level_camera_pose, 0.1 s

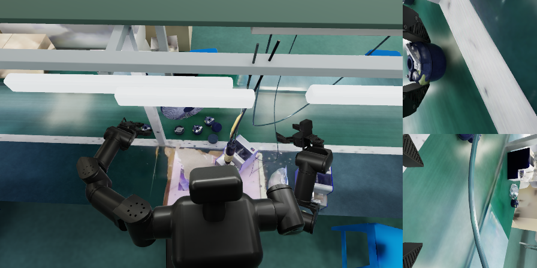R 440 1047 654, -35 57 74, 90 -2 44, 108. L -359 1171 744, 35 74 58, -82 -7 57, 64. Camera 1204, -1 86 51, 100 1 0
R610762414465557574590498544108 L410793436535574558418493557064

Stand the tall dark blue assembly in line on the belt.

L410794437534574558418493557050
